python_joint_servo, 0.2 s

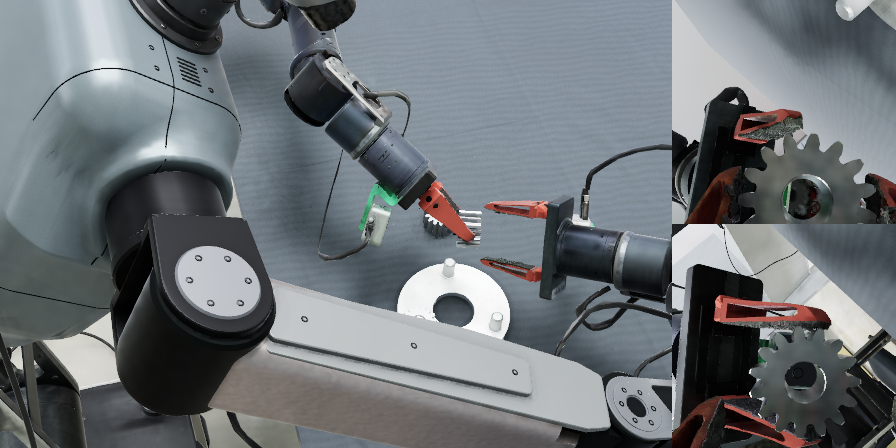R joints 17 160 -111 54 -81 22, 353 -43 135, -69 65 -31, -21 -60 -77, 57. L joints 5 145 -44 99 56 70, 331 -17 125, 55 -72 -42, 30 64 -71, 42. Camera -2 -611 1049, 17 56 -81, 96 -28 0
right.servo_j([0.300, 2.786, -1.932, 0.943, -1.411, 0.392])
right.gripper.move(0.057)
left.servo_j([0.092, 2.533, -0.760, 1.729, 0.969, 1.226])
left.gripper.move(0.042)

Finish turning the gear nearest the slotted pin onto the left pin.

right.servo_j([0.316, 2.786, -1.966, 0.954, -1.438, 0.378])
right.gripper.move(0.058)
left.gripper.move(0.000)
